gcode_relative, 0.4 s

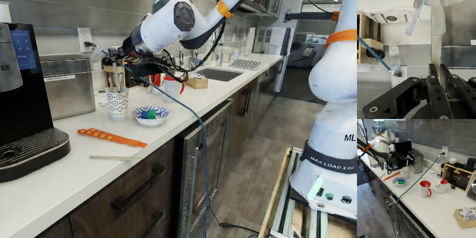R 694 112 225, 90 -13 -41, 14 99 0, 10. Camera 87 641 336, 48 -78 -40, -84 -54 5

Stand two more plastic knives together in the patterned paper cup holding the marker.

G91 G1 X-9.4 Y0.5 Z-50.0 A0.0 B0.0 C0.0 S0.0
